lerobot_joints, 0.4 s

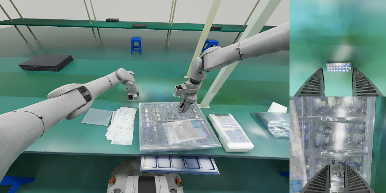R joints 66 -40 -145 -99 44 -30 45, 501 -251 98, 0 0 -100, 100 8 0, 35. L joints -5 19 62 -56 90 -41 -43, 729 116 21, 53 0 -85, 0 100 0, 70. Base. Camera 51 25 651, 72 -1 -70, 0 -100 2
{"right_j1.pos": 66.0, "right_j2.pos": -40.0, "right_j3.pos": -144.5, "right_j4.pos": -99.4, "right_j5.pos": 44.3, "right_j6.pos": -29.9, "right_j7.pos": 44.6, "right_grip.pos": 29, "left_j1.pos": -5.0, "left_j2.pos": 18.8, "left_j3.pos": 61.5, "left_j4.pos": -56.1, "left_j5.pos": 90.0, "left_j6.pos": -41.4, "left_j7.pos": -42.9, "left_grip.pos": 59, "forward.pos": 0.0, "left.pos": 0.0, "turn_left.pos": 0.0}

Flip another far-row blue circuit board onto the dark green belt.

{"right_j1.pos": 66.5, "right_j2.pos": -40.6, "right_j3.pos": -145.0, "right_j4.pos": -99.5, "right_j5.pos": 44.4, "right_j6.pos": -30.1, "right_j7.pos": 44.9, "right_grip.pos": 30, "left_j1.pos": -5.0, "left_j2.pos": 18.8, "left_j3.pos": 61.5, "left_j4.pos": -56.1, "left_j5.pos": 90.0, "left_j6.pos": -41.4, "left_j7.pos": -42.9, "left_grip.pos": 59, "forward.pos": 0.0, "left.pos": 0.0, "turn_left.pos": 0.0}
